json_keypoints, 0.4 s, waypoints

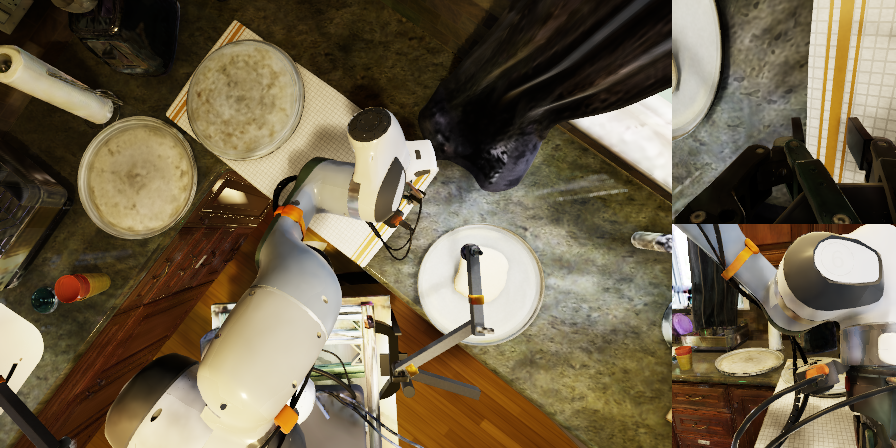R 413 -302 110, -22 -31 -93, 49 79 -38, 33. Camera 331 -191 900, 0 7 -100, 6 -100 -7
{"arm": {"points": [439.5, -265.0, 221.4, 400.0, -322.8, 120.4, 426.1, -280.9, 100.3]}}

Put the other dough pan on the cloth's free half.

{"arm": {"points": [356.4, -315.2, 139.7, 297.3, -394.6, 66.7, 321.7, -361.9, 31.4]}}
